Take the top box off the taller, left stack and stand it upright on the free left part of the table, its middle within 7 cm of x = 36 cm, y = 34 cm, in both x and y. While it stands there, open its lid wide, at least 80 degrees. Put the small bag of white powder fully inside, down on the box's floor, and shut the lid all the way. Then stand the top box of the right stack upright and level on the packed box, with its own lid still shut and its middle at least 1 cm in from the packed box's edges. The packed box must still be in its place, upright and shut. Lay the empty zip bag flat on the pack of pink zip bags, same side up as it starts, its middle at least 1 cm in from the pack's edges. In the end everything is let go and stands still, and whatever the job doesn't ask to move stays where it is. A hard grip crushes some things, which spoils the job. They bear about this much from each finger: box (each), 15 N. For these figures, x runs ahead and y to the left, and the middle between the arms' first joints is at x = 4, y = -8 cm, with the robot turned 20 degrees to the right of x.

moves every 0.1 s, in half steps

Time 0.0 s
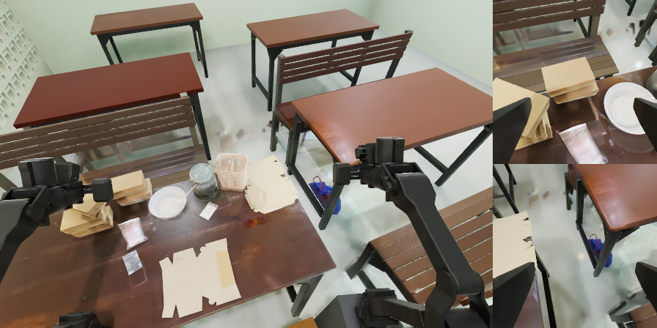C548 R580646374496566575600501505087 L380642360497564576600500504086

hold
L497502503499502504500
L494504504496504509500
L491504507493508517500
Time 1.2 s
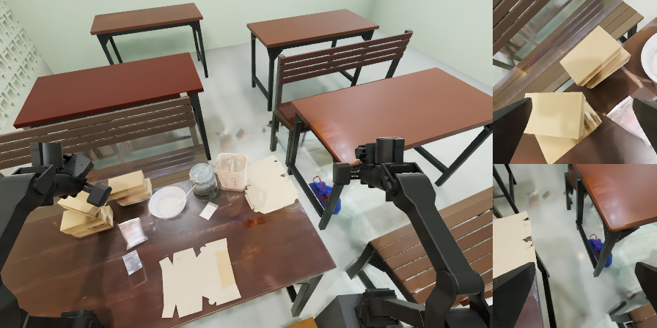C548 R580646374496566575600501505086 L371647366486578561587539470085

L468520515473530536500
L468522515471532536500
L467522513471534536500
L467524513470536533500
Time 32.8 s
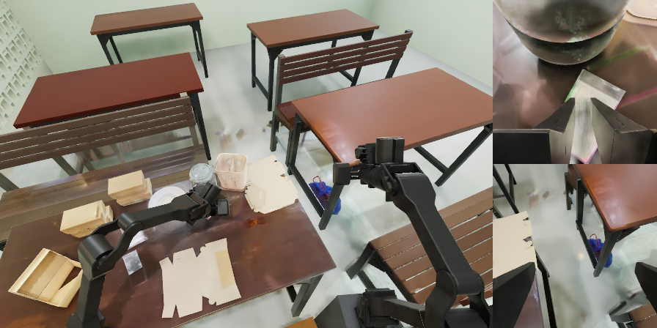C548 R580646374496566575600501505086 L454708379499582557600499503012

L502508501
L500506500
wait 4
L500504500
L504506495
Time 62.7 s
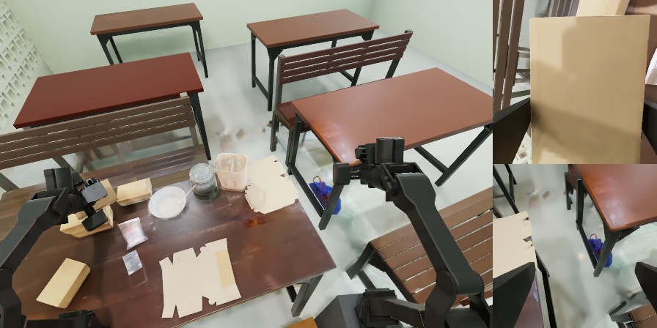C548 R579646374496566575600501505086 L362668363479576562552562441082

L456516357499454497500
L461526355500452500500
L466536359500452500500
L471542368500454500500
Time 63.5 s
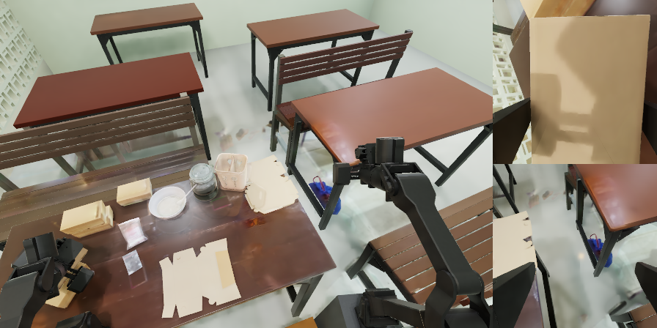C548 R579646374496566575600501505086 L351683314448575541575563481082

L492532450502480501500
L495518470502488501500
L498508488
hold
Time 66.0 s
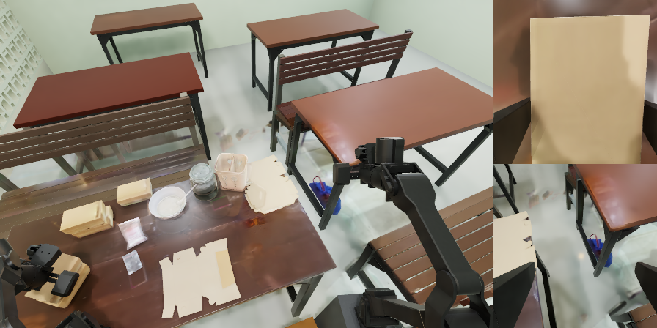C548 R579646374496566575600501505086 L346691310482594528596524482082

L496506500496500483500
L497504501498500488500
hold
hold
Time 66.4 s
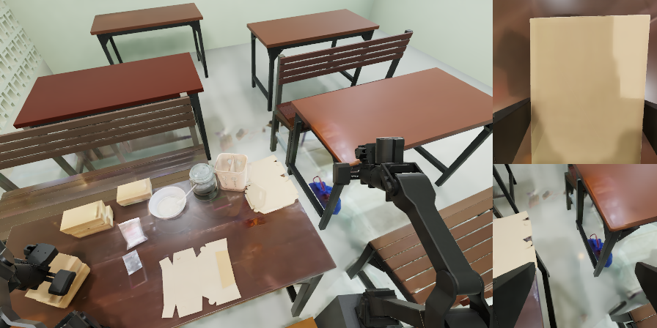C548 R579646374496566575600501505086 L345692310487595527597518482082

hold
L503502499498500499514
hold
hold
hold
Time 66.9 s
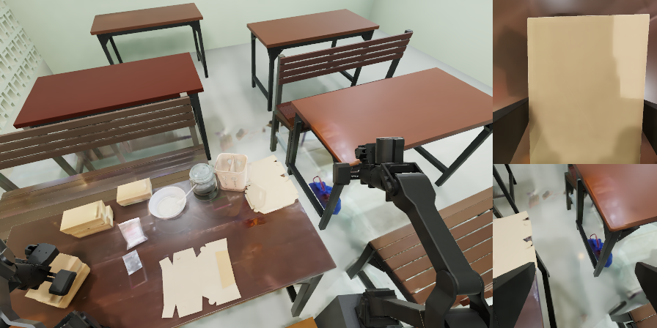C548 R579646374496566575600501505086 L345692310488596527597517482085

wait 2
L501492498
L501486496
L502478494
L502474494
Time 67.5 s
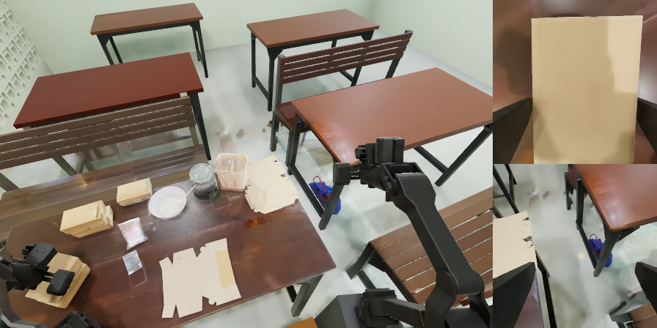C548 R579646374496566575600501505086 L346689309488596526597517482085

L503472493
L503474493
L502472494
L501470496
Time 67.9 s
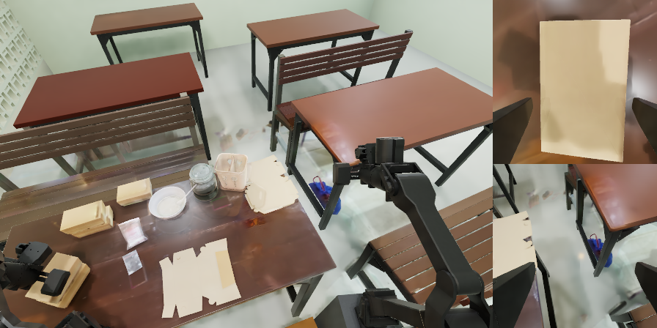C548 R579646374496566575600501505086 L346684307488596526597517482085

L501470496
L503472499
L502476501
L500480500
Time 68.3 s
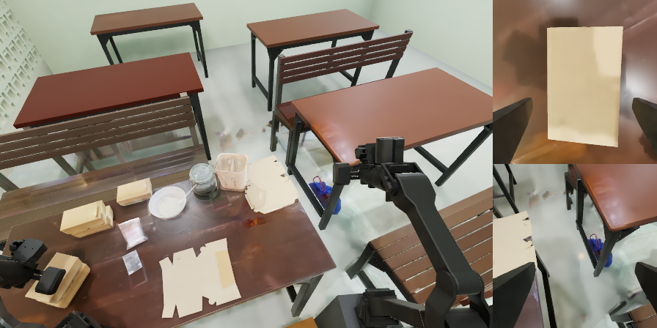C548 R579646374496566575600501505086 L346678307488596527597517482085

L500488500
hold
hold
hold
L500502504500506500500
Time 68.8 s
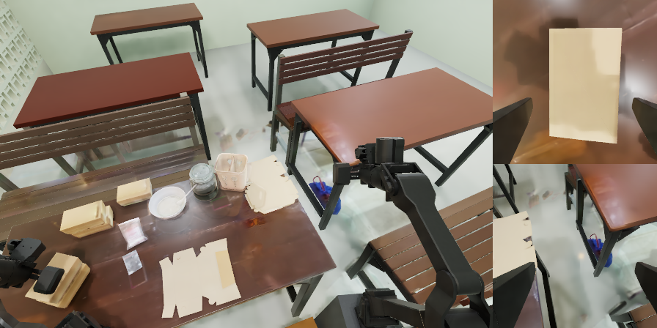C548 R579646374496566575600501505086 L346678307488596527597517482085

L506506511497516501500
L515512521494532504500
L522520530491550505500
L530526538489564506500
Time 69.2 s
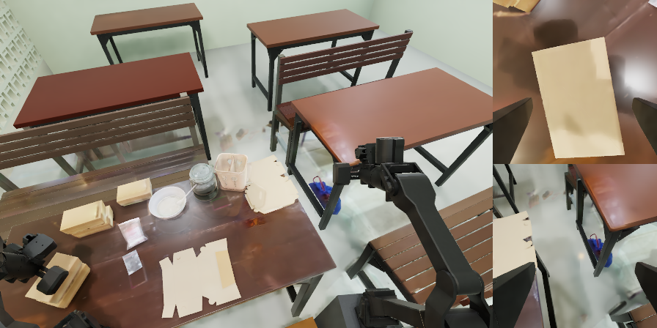C548 R579646374496566575600501505086 L350680312492596525588518457085

L541530542486576507500
L551536544486584509500
L558538544487592512500
L567540542487598512500
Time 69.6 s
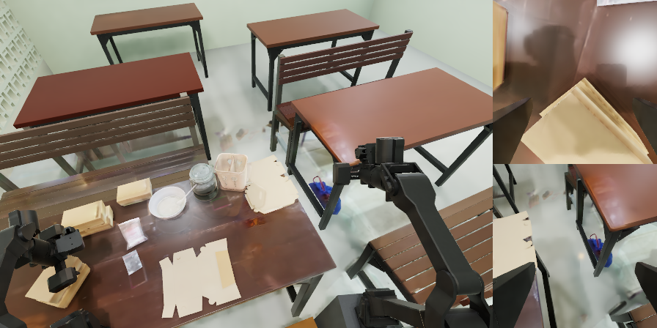C548 R579646374496566575600501505086 L360687321499598519546517413085

L573542538487602512500
L576542530487602510500
L577542522487602510500
L578542516487598510500
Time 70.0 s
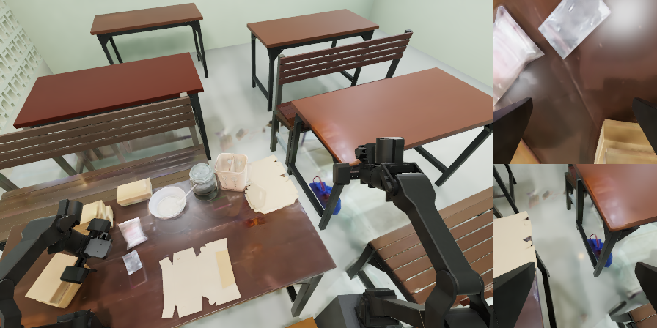C548 R579646374496566575600501505086 L376696327504600509476510403085

L574540508490592509500
L566534501491582507500
L557530497493572508500
L547524495495560507500
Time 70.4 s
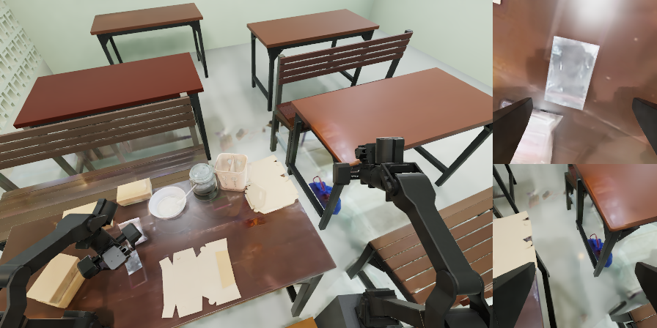C548 R579646374496566575600501505086 L390703328501600502425502434085

L535518494496544505500
L519512497497526503500
L507506499497510501500
hold
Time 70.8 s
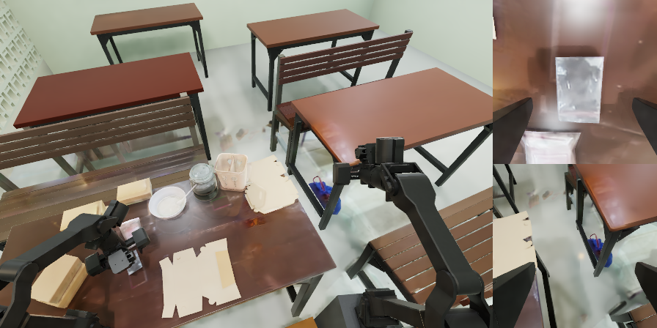C548 R579646374496566575600501505086 L392704327501600500418501443085

hold
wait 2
L499506502500500500495
L499510504500500500495
L500518504500500500495
